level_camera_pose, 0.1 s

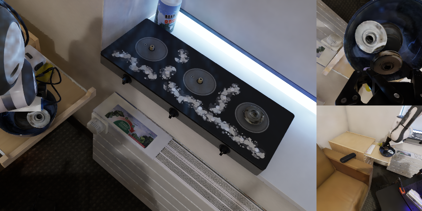R -264 857 560, -2 98 21, -100 0 -9, 68. Camera 885, 15 82 56, 98 -18 0
R434714390498598521400500491068

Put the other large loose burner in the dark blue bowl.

R434716393498597524400500491081
